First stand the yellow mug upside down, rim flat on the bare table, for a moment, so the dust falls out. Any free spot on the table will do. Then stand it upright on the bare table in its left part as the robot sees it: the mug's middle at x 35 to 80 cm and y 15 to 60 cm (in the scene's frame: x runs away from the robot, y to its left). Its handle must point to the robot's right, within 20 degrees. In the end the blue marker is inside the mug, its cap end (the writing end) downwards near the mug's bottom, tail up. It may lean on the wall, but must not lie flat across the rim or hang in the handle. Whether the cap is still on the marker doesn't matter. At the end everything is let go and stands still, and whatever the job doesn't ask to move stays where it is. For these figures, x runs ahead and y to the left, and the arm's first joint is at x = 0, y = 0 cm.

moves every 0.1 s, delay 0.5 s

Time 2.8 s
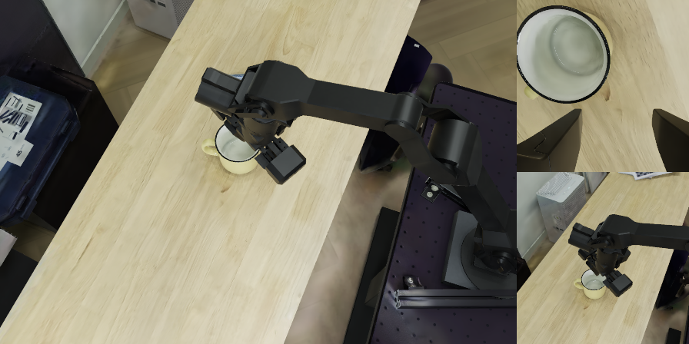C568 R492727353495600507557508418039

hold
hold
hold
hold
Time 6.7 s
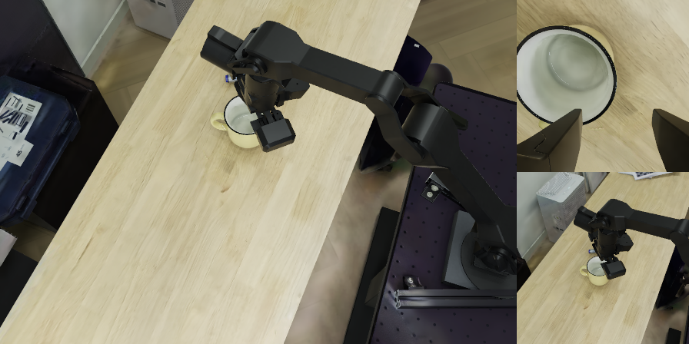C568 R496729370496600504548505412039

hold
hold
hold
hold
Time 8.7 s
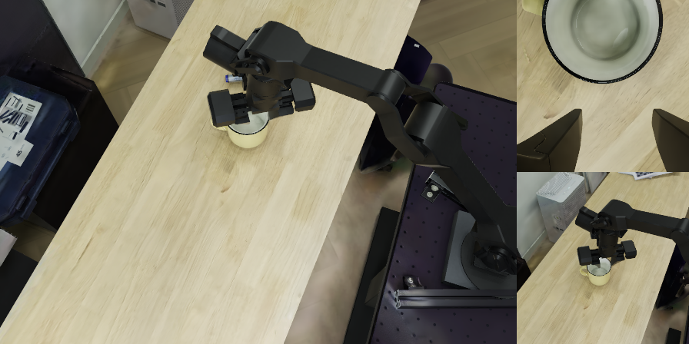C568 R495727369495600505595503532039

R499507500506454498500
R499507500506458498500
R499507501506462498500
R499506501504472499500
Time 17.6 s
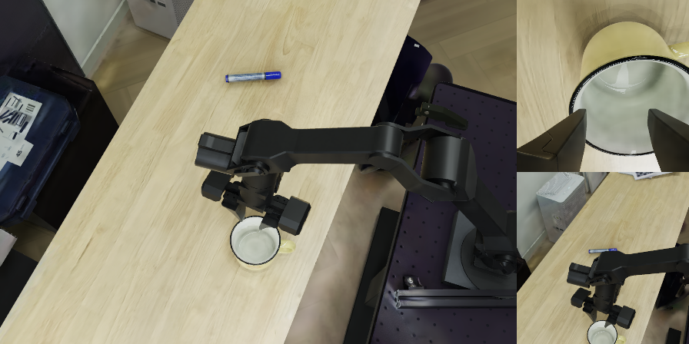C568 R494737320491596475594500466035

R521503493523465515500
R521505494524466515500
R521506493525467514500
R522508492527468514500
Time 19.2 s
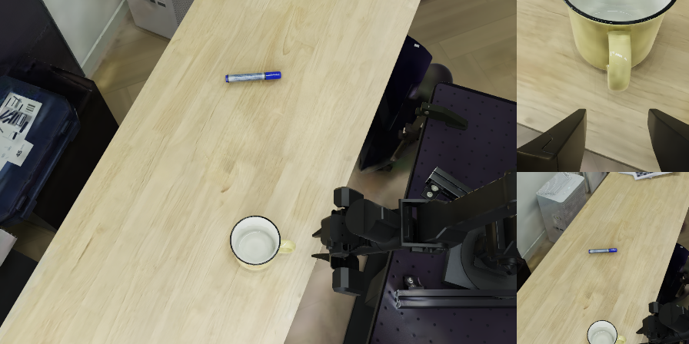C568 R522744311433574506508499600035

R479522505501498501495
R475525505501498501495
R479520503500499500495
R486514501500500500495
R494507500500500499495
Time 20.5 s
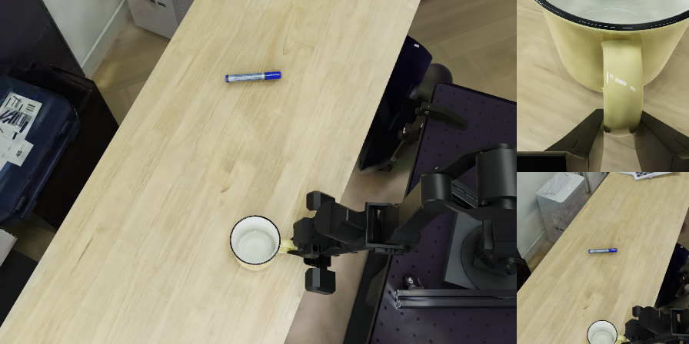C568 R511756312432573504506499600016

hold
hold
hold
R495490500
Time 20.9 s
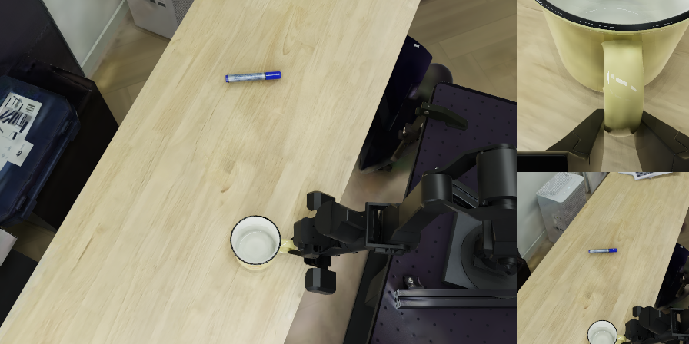C568 R511756312432573504506499600015

R491480501
R482470501
R476467501
R477473501
R482481501
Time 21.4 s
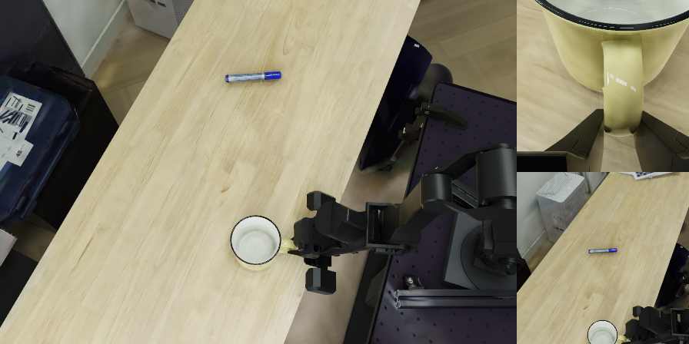C568 R512756313432574504506499600015

R490490501
R496495501
R498498500
R499498500
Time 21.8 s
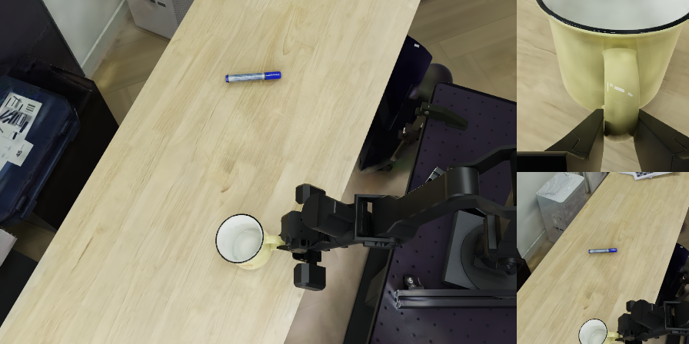C568 R505746313433574504506500600015

R499498500
R499498500
R499499500
hold
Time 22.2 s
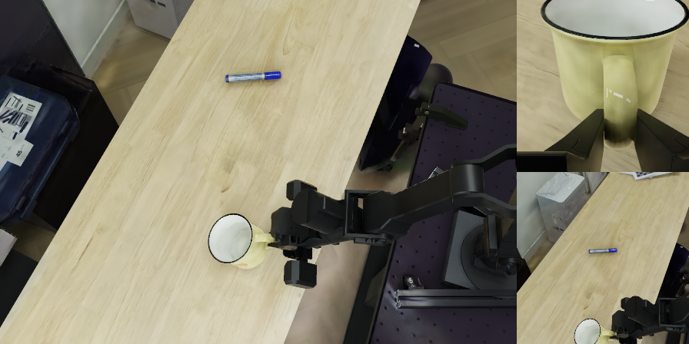C568 R502743313433574504506500600015

R499499499500500500490
hold
R499499500500500500486
R499499500500500500487
R500500500500500500487
hold
R500490500501499499490
R499479500503498499490
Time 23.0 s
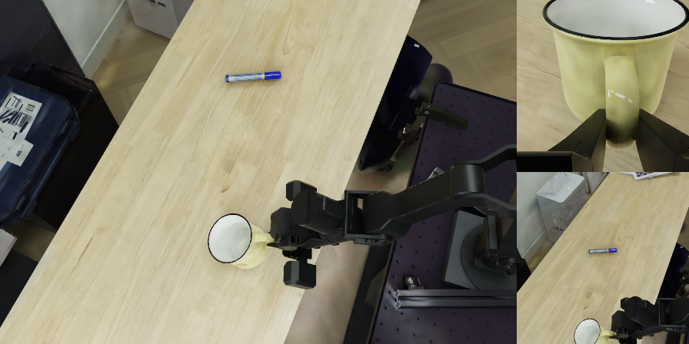C568 R501743313433574504506500600013

R496470498513485492490
R496469497523473483490
R492470495528464481490
R490475493528462482490
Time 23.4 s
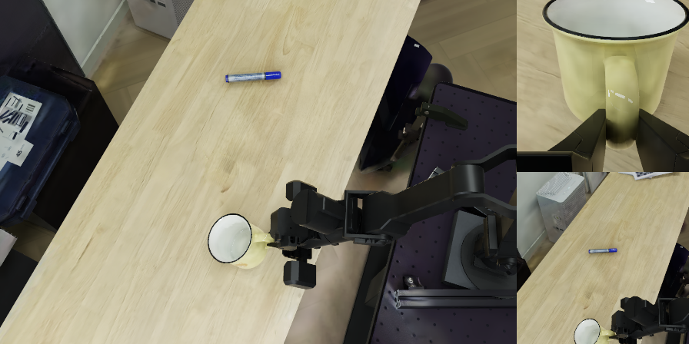C568 R501742313433574504506500600013

R487481492528459485490
R485486491527457487490
R483492491526456491490
R482495490525455494490
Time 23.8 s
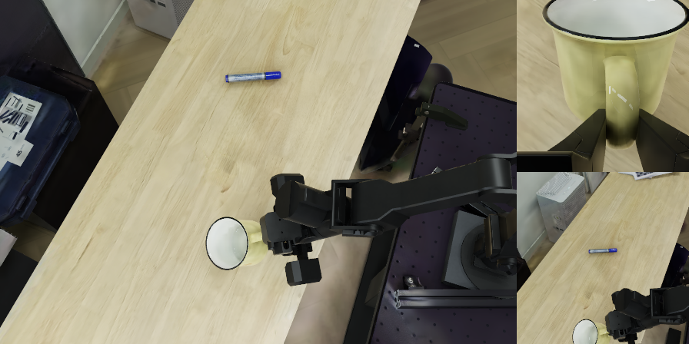C568 R500730311446584504471477593013

R481497490526455498490
R480497489526455501490
R480499489528457505490
R479499490529458509490
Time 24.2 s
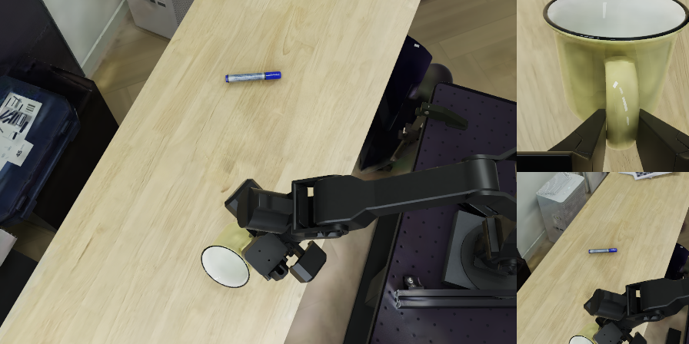C568 R494725308457590506422459547013

R480500490530461512490
R479501490531463515490
R481505490531469517490
R483506491529473519490
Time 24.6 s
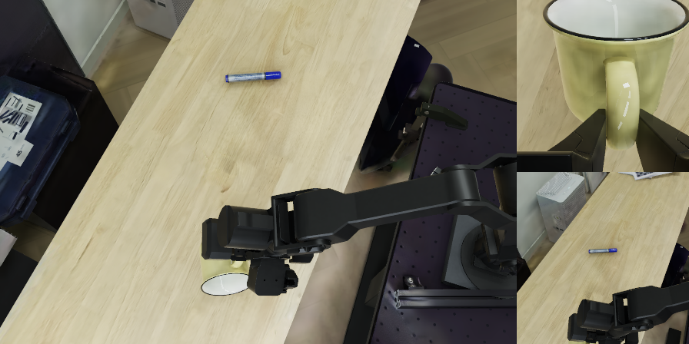C568 R487725304452588508413454486013

R487510493527479519490
R489512496525483519490
R492513496523488518490
R494514497521491517490
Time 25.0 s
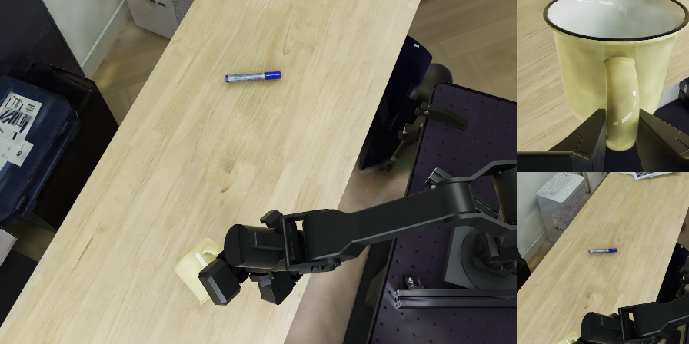C568 R479726300432573508447458426013

R495514498517493514490
R497515499514495511490
R498513500508498506490
R499513500503499502490
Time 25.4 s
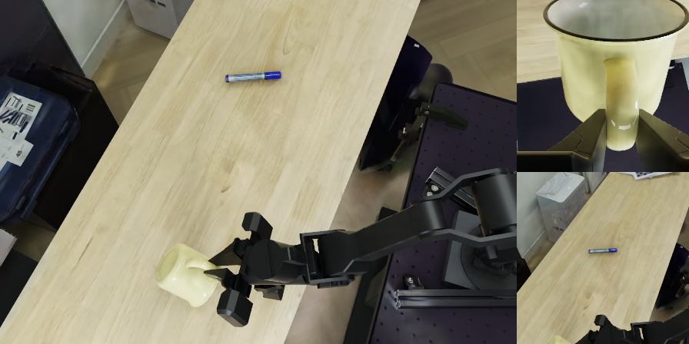C568 R474732298412547505485482403013

R499507500
hold
hold
hold
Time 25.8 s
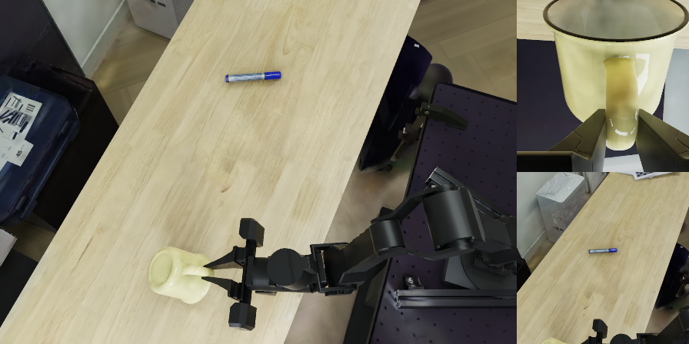C568 R472737297405532505494499400013

R506504499499500497509
R512508498499500494500
R518516498499500490500
R522523498499500487500
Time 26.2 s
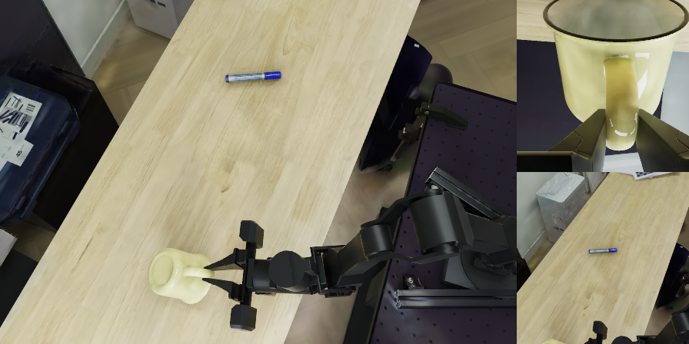C568 R472740297405531505494500400013

R522527498499500485509
R522529498499500484500
R517527499499500486500
R514526499498500487500
R509520499499500490500
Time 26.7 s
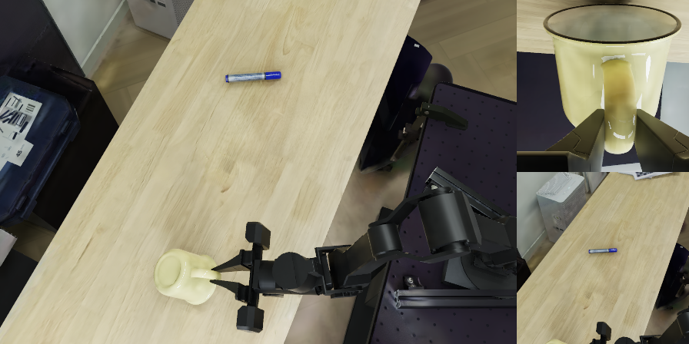C568 R477742296408538505494499400015

R506515500499501492500
R504509500500500496514
R502504500500500498512
R502503500500500499507
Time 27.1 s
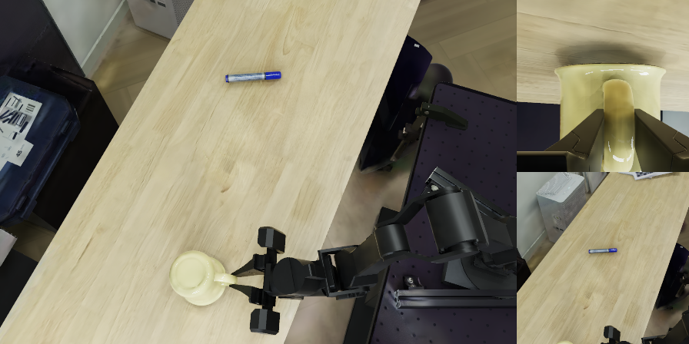C568 R485752296417556505494499400015

R501502500
R502502500
R502503500
hold
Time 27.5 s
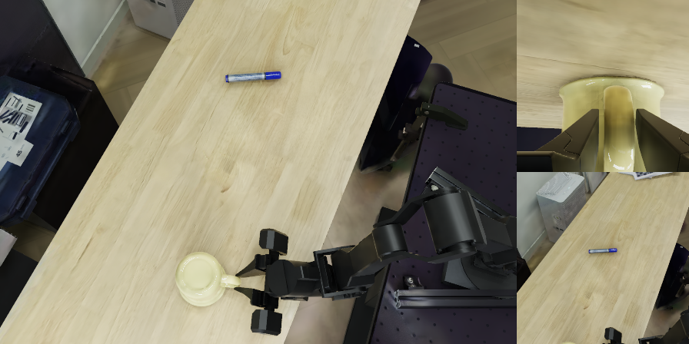C568 R486756296422562505493498400026

R501502500
hold
hold
hold
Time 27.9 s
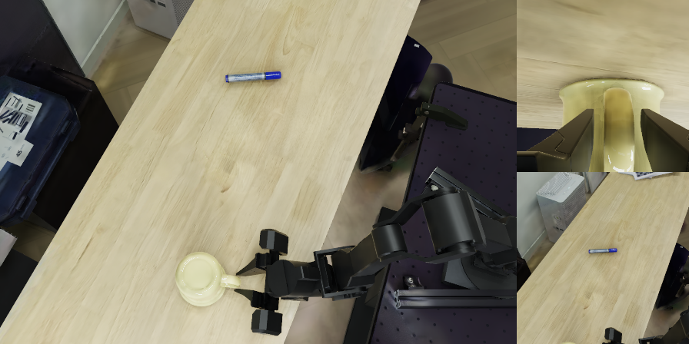C568 R486757296422562504493498400026

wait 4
R500499500500500500495
R500500500500500499495
R500499500500500500495
R500499500500500500495
R500500500500500500495
R500501500500500500495
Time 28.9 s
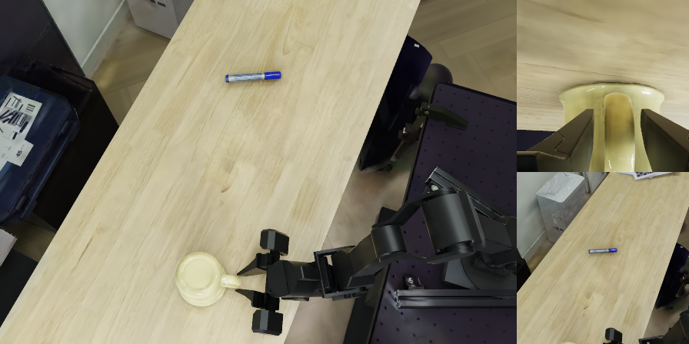C568 R487757296422563505493499400026

R500500500500500500495
R500499500500500500495
R500500500500500500495
R496490500500500500509
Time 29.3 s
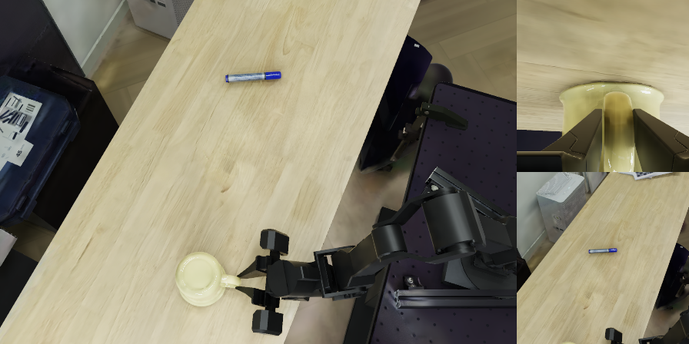C568 R487757296422563504493499400016

R491479501
R483470501500500504500
R477464503501500509500
R472465503502500513500
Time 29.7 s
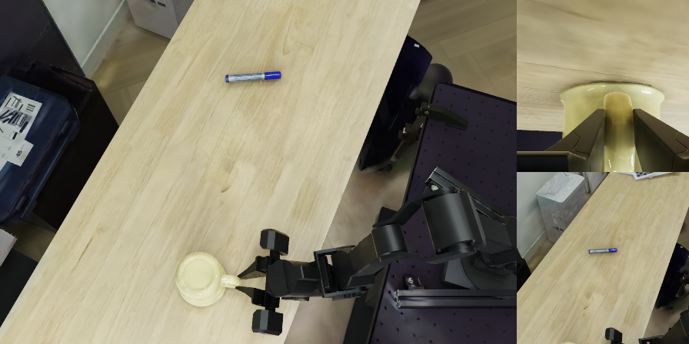C568 R487757296422563504493499400015

R469468502502500515500
R472476502502500514500
R478484502501500512500
R489493502501500506500
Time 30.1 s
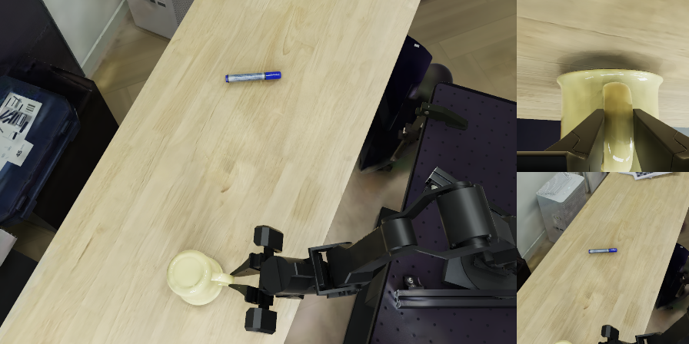C568 R482750296421561504493498400015

R497498501
hold
hold
hold
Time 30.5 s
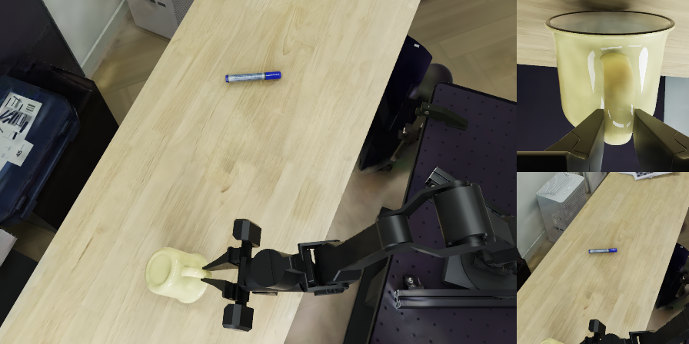C568 R470738297410543505494499400015

hold
R500501500500500500490
hold
R500500501500500500486
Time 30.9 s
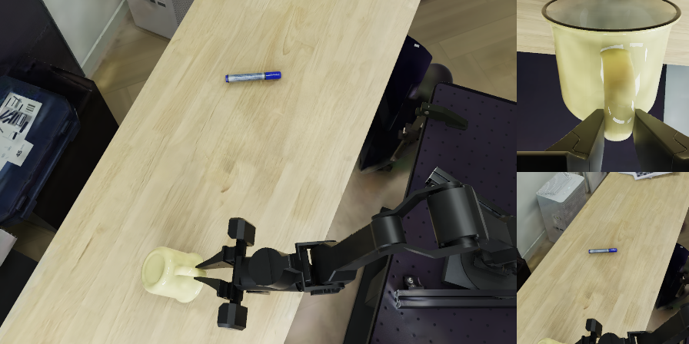C568 R469738297409542505494499400015

R500501500500500500487
R499499499500500501487
hold
R500490500498500499490
R501478499496501498490
R501472495483506488490
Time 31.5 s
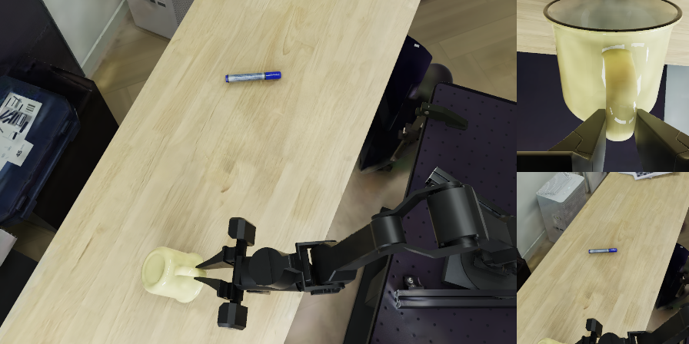C568 R469738297409542505494499400013

R501471490469511478490
R503475486462518474490
R505481482462521473490
R505487481464526475490
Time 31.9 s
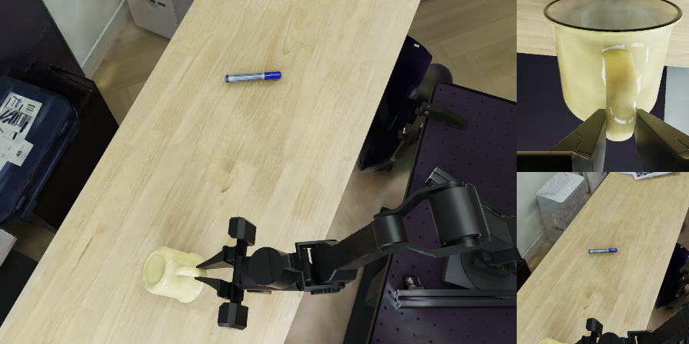C568 R470736297411545505493498400013

R505491479464529476490
R505497479466532478490
R505497479468535479490
R504498479470536481490
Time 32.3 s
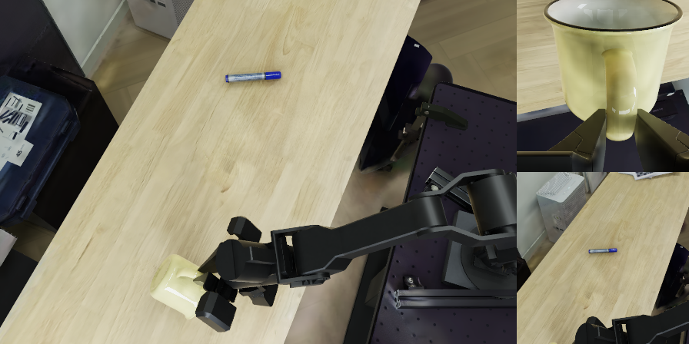C568 R471727292432574498462463415013

R504498479471537483490
R504501480474535486490
R503503481476533488490
R502506484478530490490
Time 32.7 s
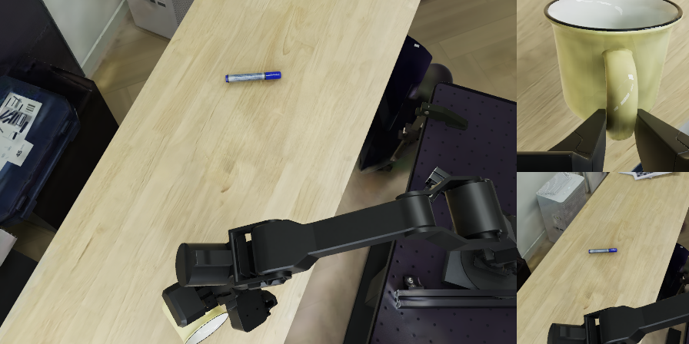C568 R474725284457589487418455463013

R502508485479528492490
R502511489481525494490
R500513492483522495490
R499512494486517497490
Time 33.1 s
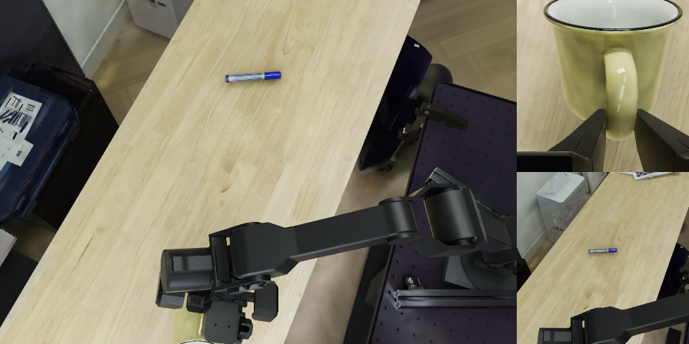C568 R476726277467591476406471516013

R499513496489514497490
R499512497494508499490
R499512498498503500490
R499506499
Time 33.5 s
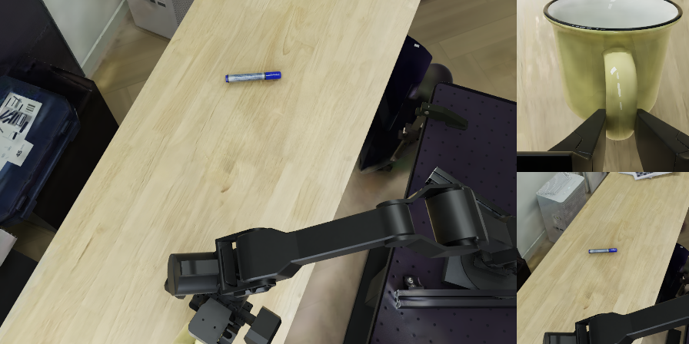C568 R477732272467587465420494560013

R498500499
R498497498
R498497499
R498497499
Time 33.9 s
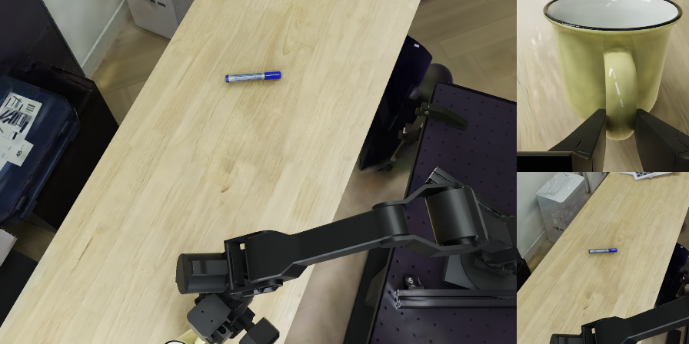C568 R478737271465585462429502570013

R498497499
R499498499
hold
hold
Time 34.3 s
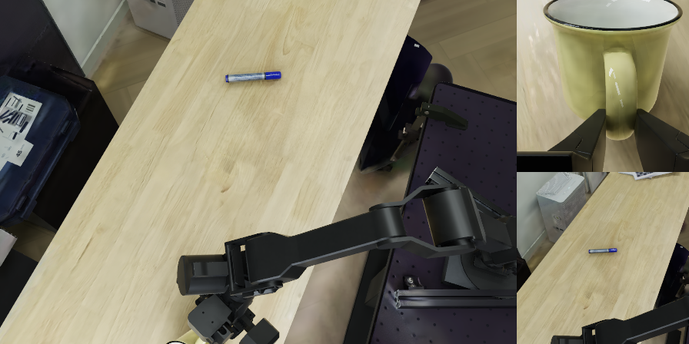C568 R478738271465585462429502570013

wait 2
R503502505501497499509
R506506510502494498500
R508510517503491497500
R509513520504489497500
R507516522505488496509
R506520523505488495500
R504521522505487495500
R502522521506487496500
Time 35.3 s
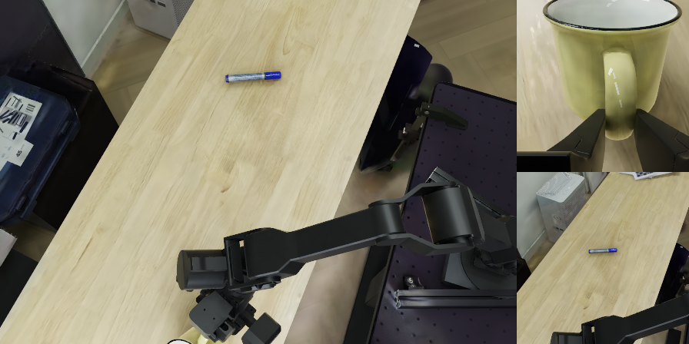C568 R479738274468586460424501564015

R499520518505488497500
R497518516504489498500
R497514511502492498500
R498511507501494499500
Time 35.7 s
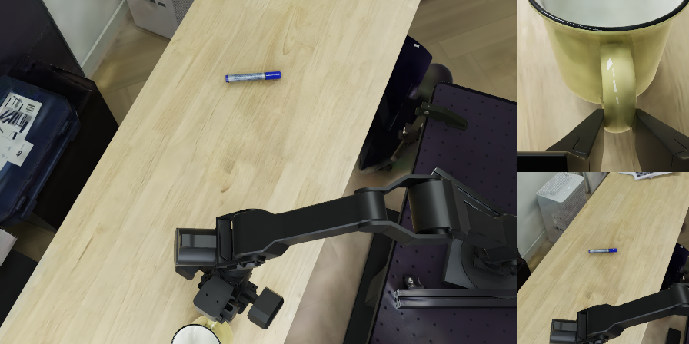C568 R480744282478589461415502552015

R500507503500497499521
R501504500500499499521
R502503500500500499511
R502503500
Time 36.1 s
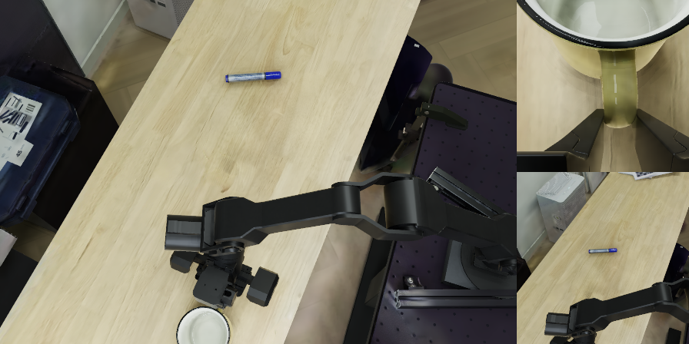C568 R480750289486592462407502538015

R502503501
R501503501
hold
R501502500
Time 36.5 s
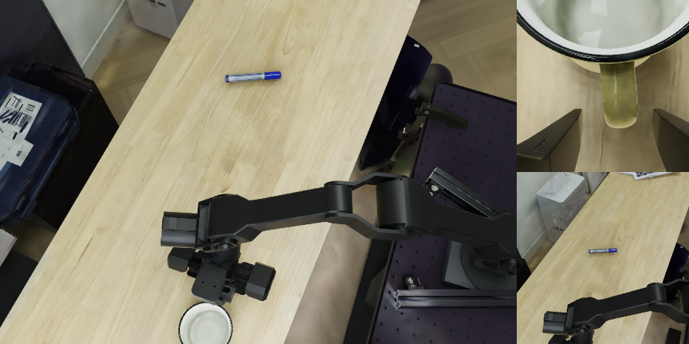C568 R479752290488592462406502534036

hold
hold
hold
R503492507
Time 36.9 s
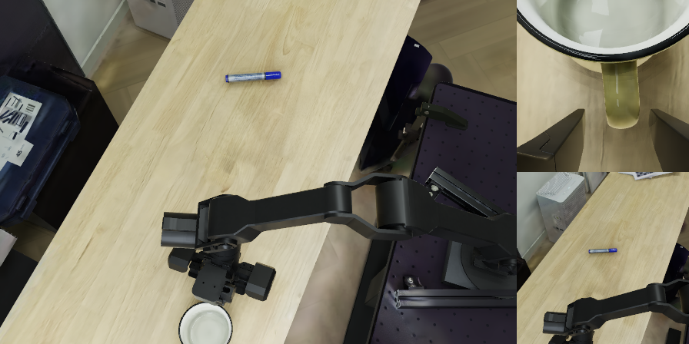C568 R479752290488592462406502534036

R505484514
R507478532501506501500
R510477545500511501500
R513482558500519502500
R514485562500524502500
R513488564500527503500
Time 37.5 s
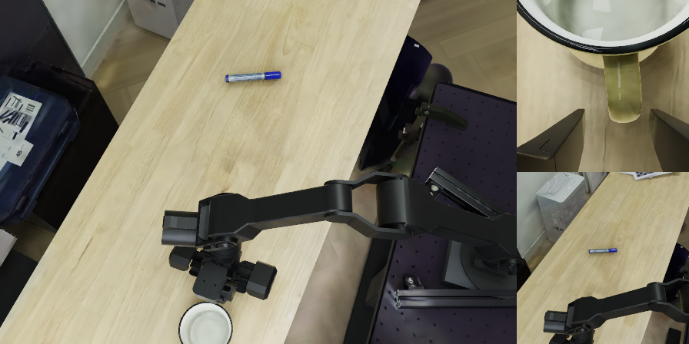C568 R480750293489592462406503535036

R512490565500529504500
R513493566499530504500
R513495565499530505500
R512495566499530505500
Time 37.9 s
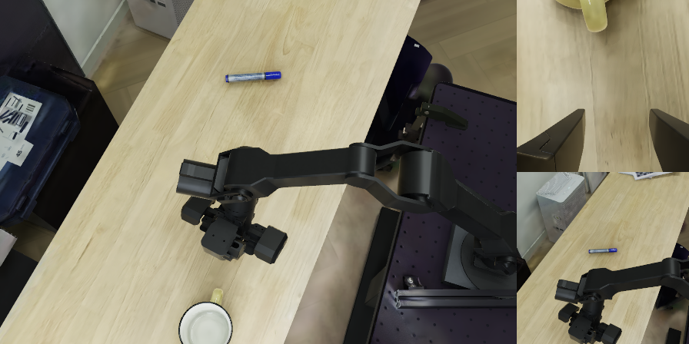C568 R483743310481592465414501551036

R512497566499530506500
R511498566499530506500
R512499567498529507500
R511501567498528507500
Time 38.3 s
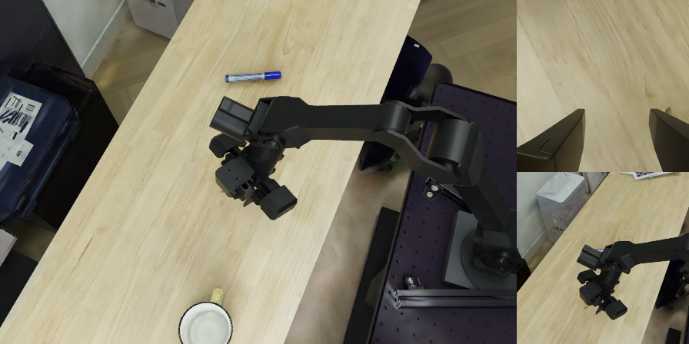C568 R488739340462590478446498584036

R510503566498527507500
R509503567499524507500
R508505567499522507500
R505507562499519506500
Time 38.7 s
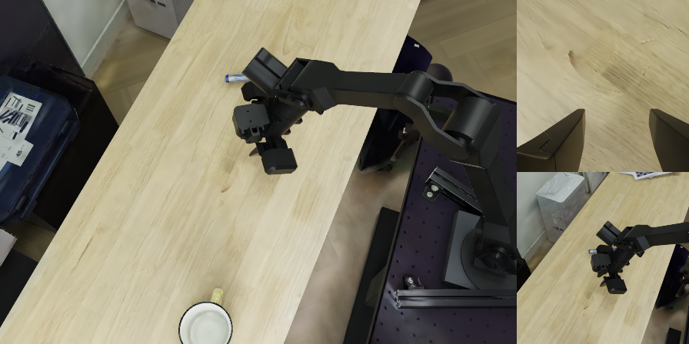C568 R491739363451587493480496598036

R502511554499515505500
R497511536500509503500
R495512522500505502500
R495506508
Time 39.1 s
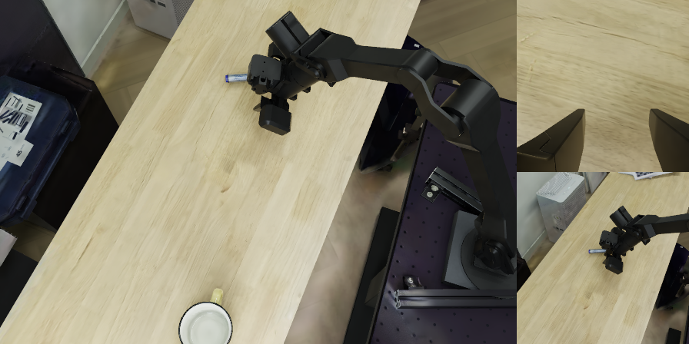C568 R495742392444582512519499598036

R498502502
R499498501
R500498502
hold
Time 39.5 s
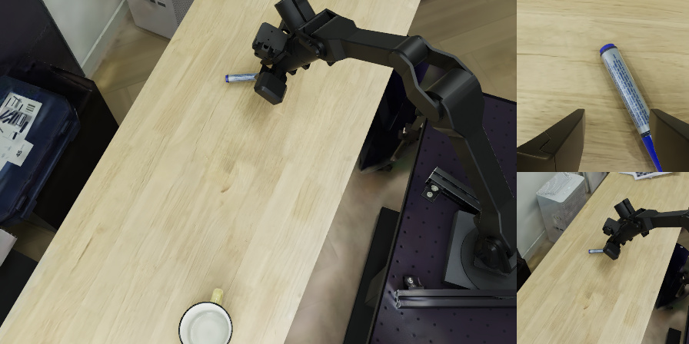C568 R495746408443579520534501594036

hold
hold
R494506502
R487513504500499500500
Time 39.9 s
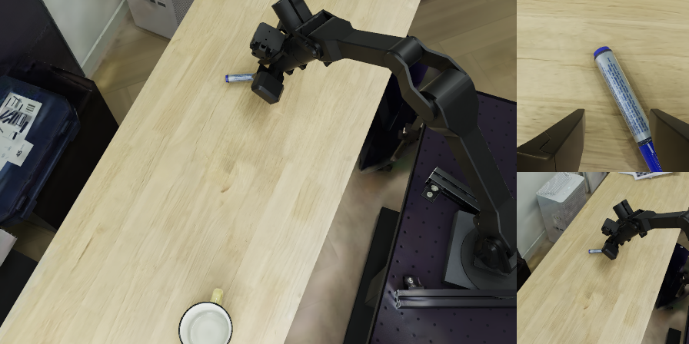C568 R494748409443579521535501594036

R481523508
R477529508499499499500
R480525508
R484520506
R488514504500500500495
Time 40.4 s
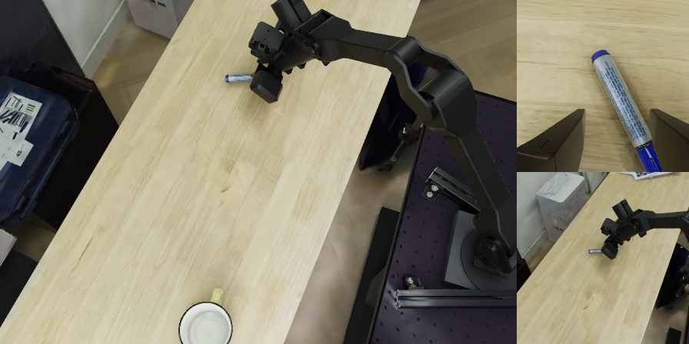C568 R491750410442579521535501594036

R491510504501500500495
R496506502500500500495
R499502500500500500495
R500500500500500500495
